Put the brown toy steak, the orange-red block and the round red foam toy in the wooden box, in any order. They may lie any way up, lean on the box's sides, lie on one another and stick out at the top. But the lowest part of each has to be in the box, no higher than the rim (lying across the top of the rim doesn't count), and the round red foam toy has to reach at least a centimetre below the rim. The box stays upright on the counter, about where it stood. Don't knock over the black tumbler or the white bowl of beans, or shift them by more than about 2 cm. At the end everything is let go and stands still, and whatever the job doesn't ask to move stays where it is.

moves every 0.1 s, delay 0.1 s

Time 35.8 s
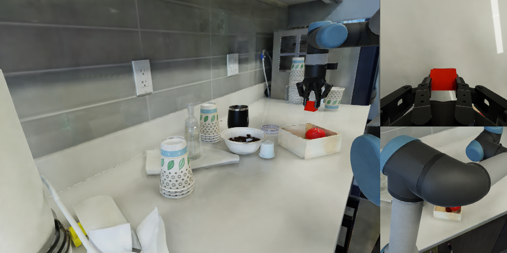C519 R622556468500600500556500417031

R500497501
R500498501
hold
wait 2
R490497491500502500490
R465493464500506500490
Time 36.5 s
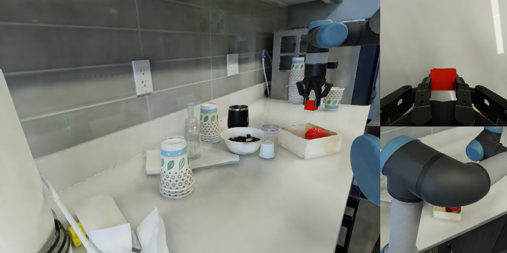C519 R622555468500600500556500417031

R437491427500512500490
R420494396500516500490
R422501383500517500490
R438508391500515500490
R461510423500510500490
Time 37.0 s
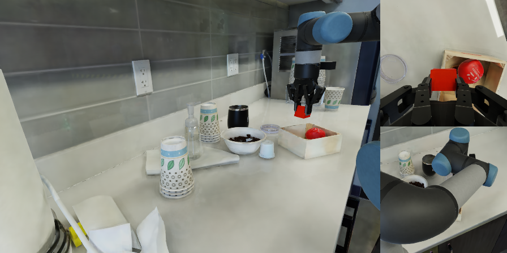C519 R591554426500600500536500407031

R483507463500505500490
R495503490
R499502498
R500502498
R500502498
R500502498
R499502499
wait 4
R500507499
R500513499
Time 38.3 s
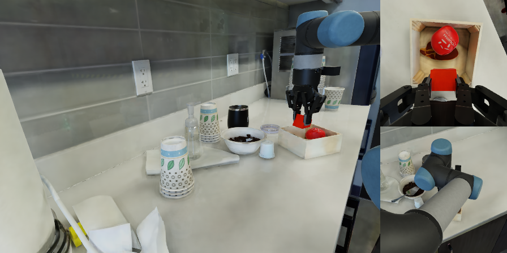C519 R587555417500600500532500405031

R500517500
R500517500
R500517500
R500518499
R500513500
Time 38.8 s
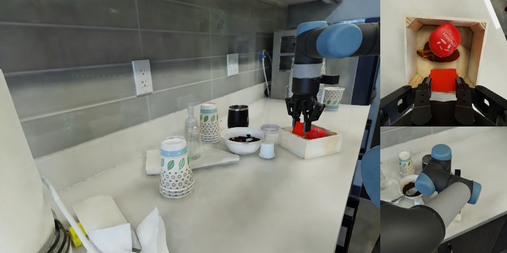C519 R587563417500600500532500405031

R500513500
R500513500
R500517500
R500517500
R500518500
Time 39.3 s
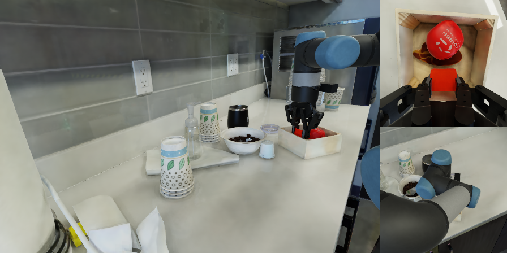C519 R587569417500600500532500405031

R500518499
R500513500
R500506500500501500517
R500500500500501500517
R500498500500500500517
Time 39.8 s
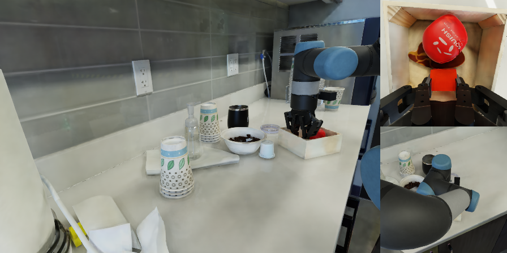C519 R587574417500600500532500405039

R500497500500500500510
R500492501
R500486501
R500481502
R500480502
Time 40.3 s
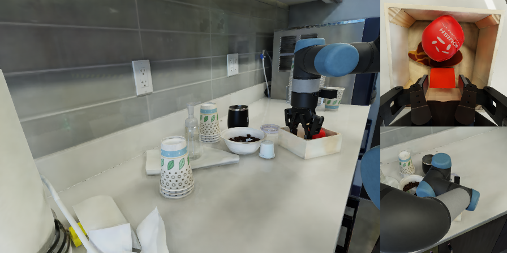C519 R587571416500600500532500405048

R500480503
R500484502
R500484502
R500483502
R500480503
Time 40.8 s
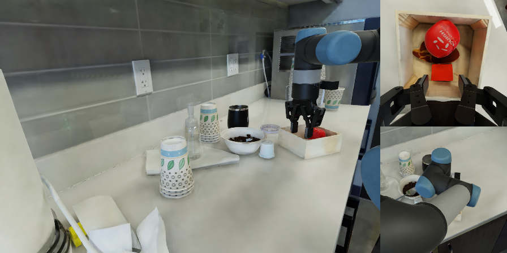C519 R587564416500600500532500405048

R500480503
R500480502
R500484502
R500484502501500500537
R500483503500500500537
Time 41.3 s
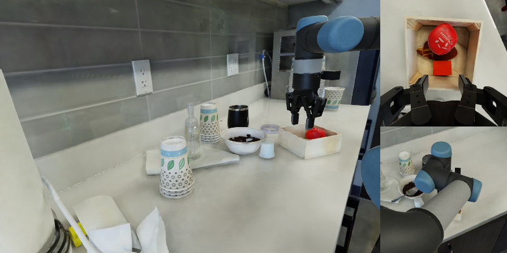C519 R587558417500600500532500405050

R500485503500500500535
R500492502501500500521
R500497502501500500509
R500497502
R500497502
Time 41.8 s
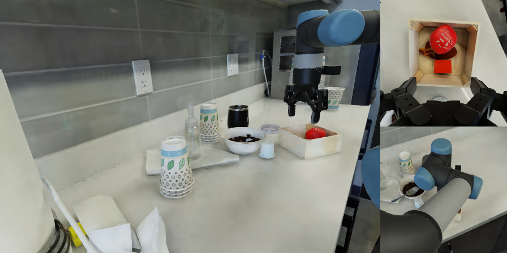C519 R587554417500600500532499405085

R500498501
hold
hold
hold
hold
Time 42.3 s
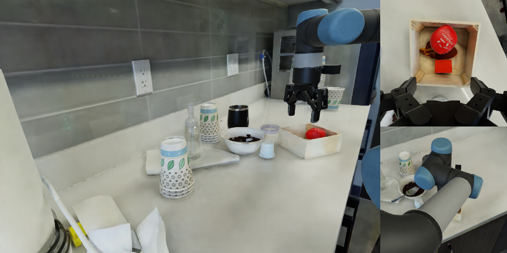C519 R587554417500600500532500405085

hold
hold
hold
hold
hold
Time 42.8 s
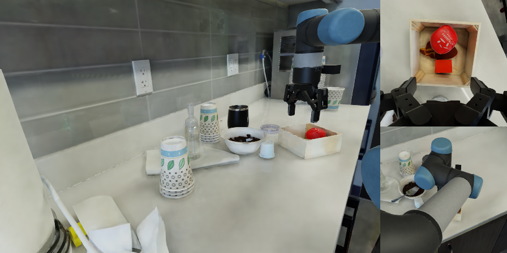C519 R587554417500600500532500405085

hold
hold
hold
hold
